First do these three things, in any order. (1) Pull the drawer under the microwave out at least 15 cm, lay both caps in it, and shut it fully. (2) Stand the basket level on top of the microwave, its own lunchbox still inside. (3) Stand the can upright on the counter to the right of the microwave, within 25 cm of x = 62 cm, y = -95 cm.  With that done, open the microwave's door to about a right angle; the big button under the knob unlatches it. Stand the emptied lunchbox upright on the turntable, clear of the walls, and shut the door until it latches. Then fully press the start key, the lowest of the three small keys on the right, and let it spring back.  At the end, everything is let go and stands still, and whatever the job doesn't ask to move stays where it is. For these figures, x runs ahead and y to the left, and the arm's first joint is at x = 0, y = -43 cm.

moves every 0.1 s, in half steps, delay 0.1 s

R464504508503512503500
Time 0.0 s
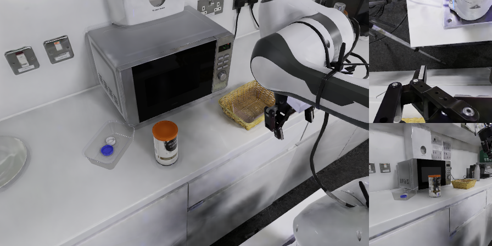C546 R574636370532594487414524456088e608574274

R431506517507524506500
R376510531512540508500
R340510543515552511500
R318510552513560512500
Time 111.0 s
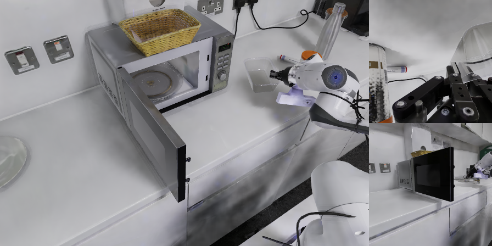C546 R592670480483557581402480493007e665619334

R507494480
R508494482
R507494486
R505496491
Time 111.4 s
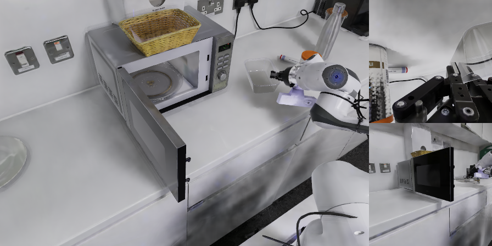C546 R593669478484558580402481493007e664617333

hold
hold
R497500503
R498500505
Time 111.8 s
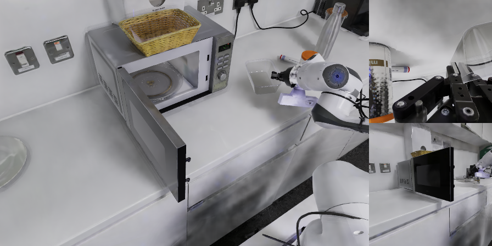C546 R593669477485559580402483494007e664614332

R498500505
R498500505
R498500505
R498500505
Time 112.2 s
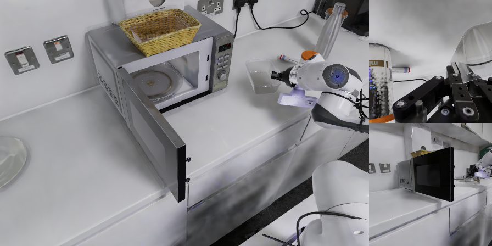C546 R593669477485559580402482494007e664614332

R498500505
R498500505
R491490473500490500493
R485482441500484500493
R474470392497472499493
R472462350494464496493
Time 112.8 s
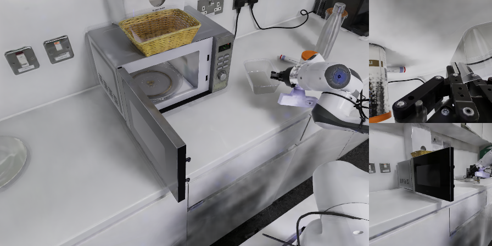C546 R591667474480558579402480490007e664613329

R451464332493466494493
R430472332494470490493
R394488349493476488493
R365498369493480488493
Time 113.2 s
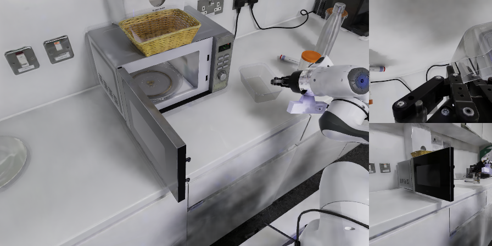C546 R584660456468558575405478476007e662607315

R352500385494484491493
R352500396494488491493
R356496405497492493493
R356492410500492494493
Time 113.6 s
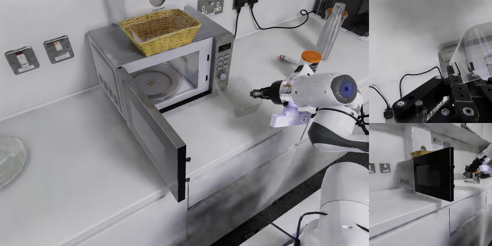C546 R559658436461561569408480466007e658600311

R352490417500492494493
R353488424500492496493
R354490458503494497493
R354492492506494498493e434438635
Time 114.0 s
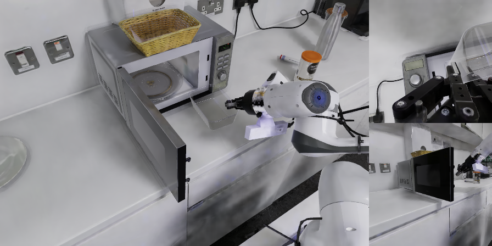C546 R536657422459563565410480462007e656596320

R369496544510498498493e413434652
R381496589512500497493
R399502623513504499493
R410504640513504499493
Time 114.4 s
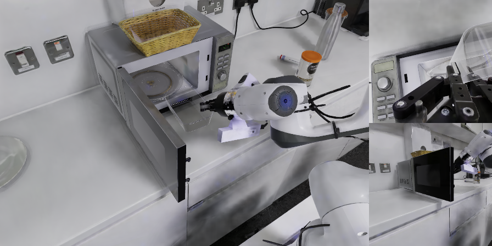C546 R516658423457562566411480460007e647591340

R420504643513504499493
R425504640513504501493
R429504634512504502493
R433504628512504502493
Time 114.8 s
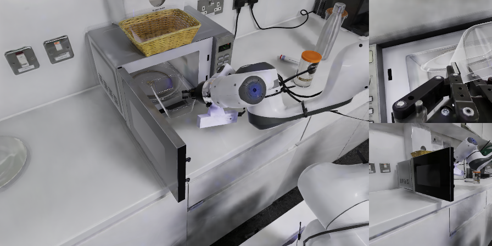C546 R505659439457559568410481460007e635588357

R435504623511504500493
R438504620509502501493
R440508613509502501493
R442512608507502501493
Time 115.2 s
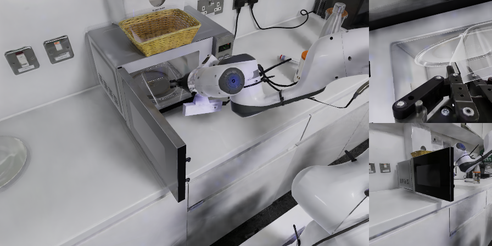C546 R495660455457556571410482461007e624591370

R452522590
R462530576
R470536564
R476540557
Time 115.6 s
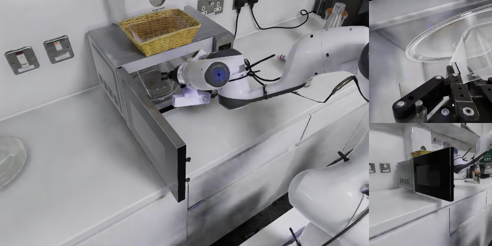C546 R487661469458553573410481462007e615596378

R483534544
R490528530
R495522519501498497523
R499518513503498497523
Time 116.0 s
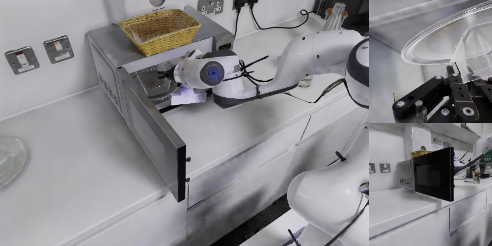C546 R484663473457553573410480462008e613600382

R503516512502498495521
R502516510502498495512
R501516508
R500512506
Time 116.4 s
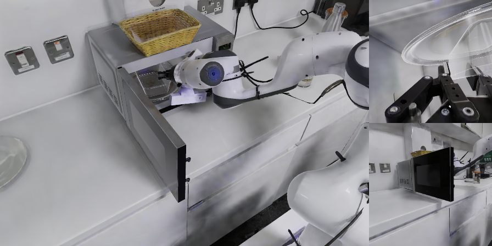C546 R484664474458553573410482461030e613601383

R499508503
hold
hold
hold
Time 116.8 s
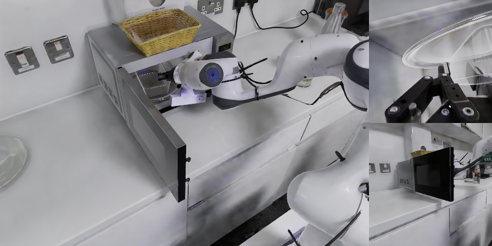C546 R484666475458553573410482461030e613603384

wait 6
R510484483
R521472466
R532460450
R545454436
R559452422497502497500
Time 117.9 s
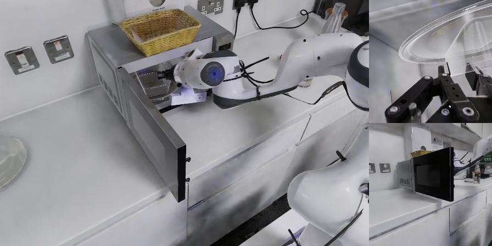C546 R484662472456552573411482459030e615601382

R565452411494504496500
R576448389485502491486
R584446371479500485486
R589446363475498480479
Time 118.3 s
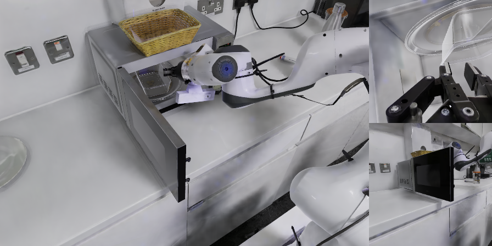C546 R491652461456554571411479460022e623594373

R590450360475498480488
R578466378477498481484
R567478399482498483493
R545494436488498487495
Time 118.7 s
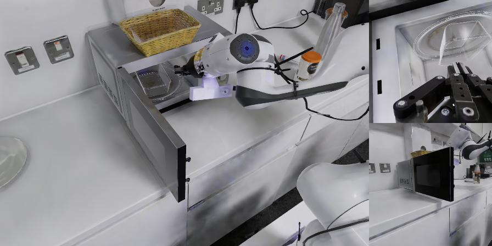C546 R501642444459566563410481461002e631585356

R530502462493498492500
R518504480494500496500
R514504486
R511500489
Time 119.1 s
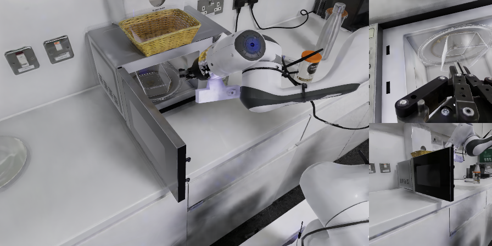C546 R504642439461569561409484461000e634583351

R511498489
R510496492
R509498494
R505498496
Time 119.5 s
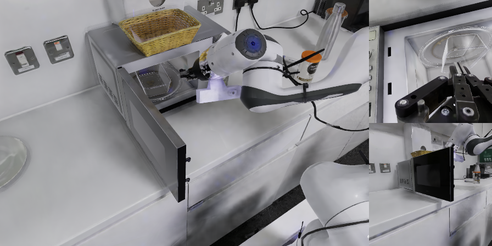C546 R505642438462570560409484462000e634583350

hold
hold
hold
hold
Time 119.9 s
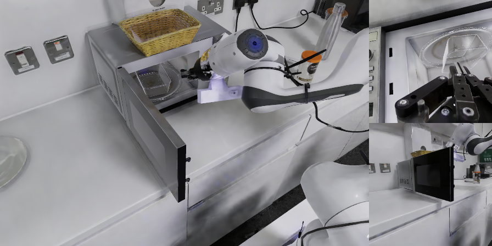C546 R505641437462570560409483462000e635583349

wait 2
R491478478498492494500
R485454457495484489500
R476418424492474480500
R470392404489468474500
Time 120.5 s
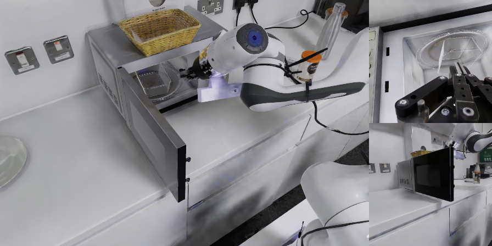C546 R504638433462573557411486458000e636583349

R468376394488464470500
R461370393487462468500
R443388385489462472500
R425406379490464476500
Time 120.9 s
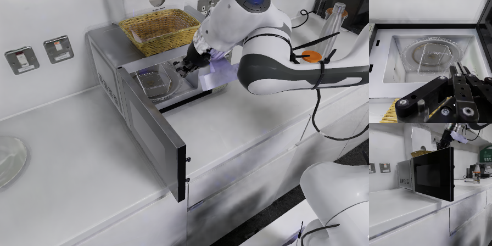C546 R500621415465582544418496443000e636583348

R405442377494472485500
R392470377498478490500
R383494381501482493500
R381506382502486495500
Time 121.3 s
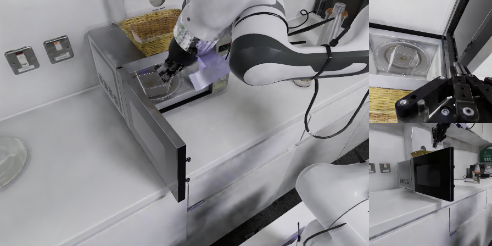C546 R490612396463586535429498430000e630581353

R400538409503494497500
R419566438502498499500
R461582477503504501500
R493588505502508504500
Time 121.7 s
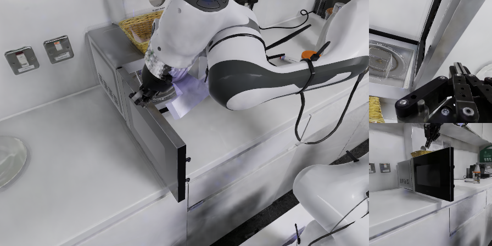C546 R477617377463587532436501423000e620576354

R533560523500514506500
R561532534501516508500
R597510547501520508500
R621498554504522509500
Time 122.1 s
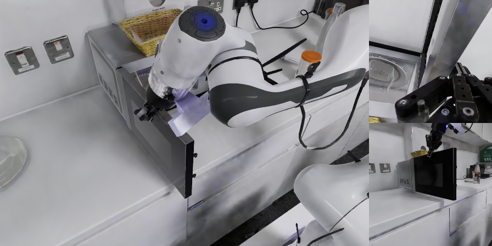C546 R481629378467588533433502426000e623577352

R641494570503524507500
R649494584504524509500
R643500602506522510500
R635506616509520511500
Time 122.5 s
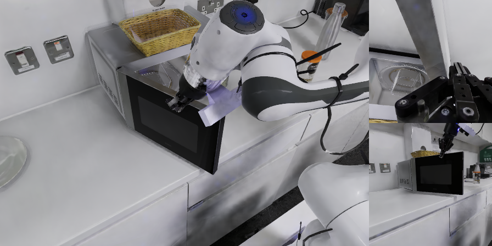C546 R500628388470588537425501434000e639586348

R619510629513520512500
R604516639514518514500
R585514651516518513500
R566508659517516515500
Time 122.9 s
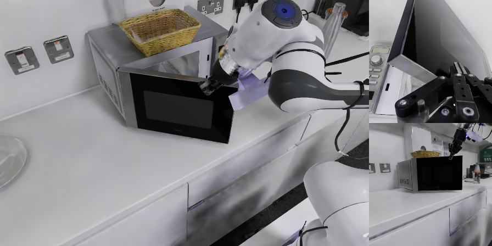C546 R520629407471585545418502443000e651596342

R547504669517516515500
R533498679516516513500
R514498684517516510500
R500498688518516508500
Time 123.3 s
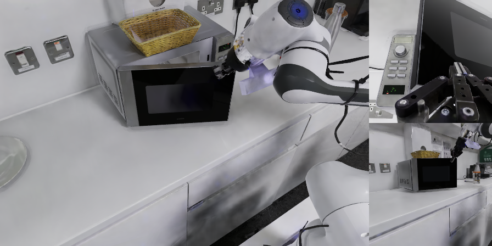C546 R529631426469580552414500449000e655601341

R483502671519516505500
R471506656519518503500
R464506629516518502500
R462506608513516501500
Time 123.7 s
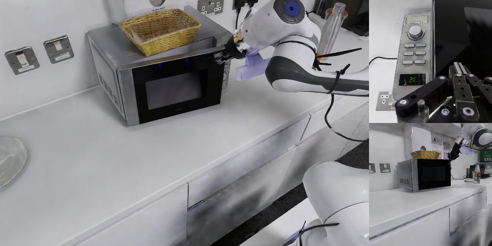C546 R531632448469575558411499454000e652601348

R461502591511512500500
R461500580509508501500
R462498576509508501500
R458498582509506501500
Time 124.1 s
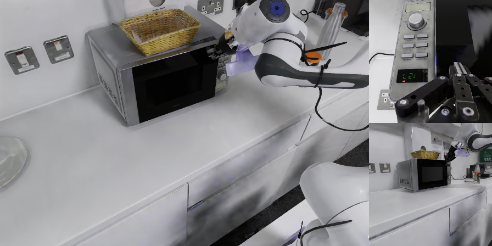C546 R527634458471573561410499457000e646598355

R462498576509506501500
R466498566509506501500
R474496554509506501500
R479496545509506501500
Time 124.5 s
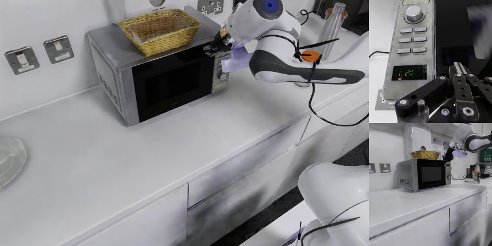C546 R525634463471574561409499458000e643598358

R479494545509506501500
R479494545509506501500
R479494545509506501500
R479494545509506501500
R479494545509506501500
R479494545509506501500
R479494545509506501500
R479494545509506501500
R479494545509506501500
R500500500500500500500
hold
R505500491
R506498493
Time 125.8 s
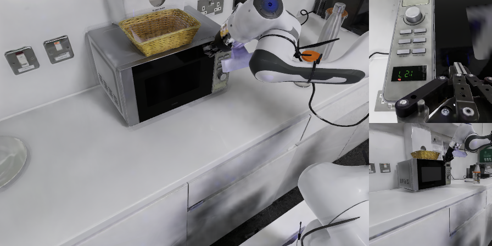C546 R525634462470574560409498458000e643598358

R505500496
Re502502499
Re501502502
hold
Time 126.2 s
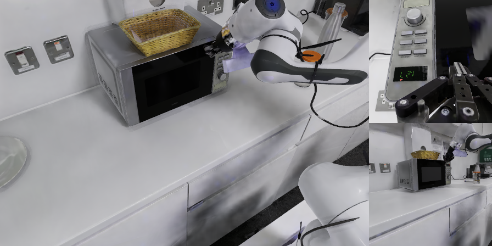C546 R525634461470574560409498458000e644598357

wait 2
R529512501511496500500
R556524501519490503500
R575552510517488504500
R581578519512488508500
R570596530506490509500
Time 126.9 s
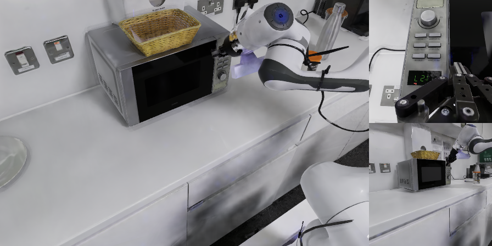C546 R533638463471570565410503456000e649601353

R555602536503492507500
R540592535500494506500
R531580533500494506500
R517548526502496504500
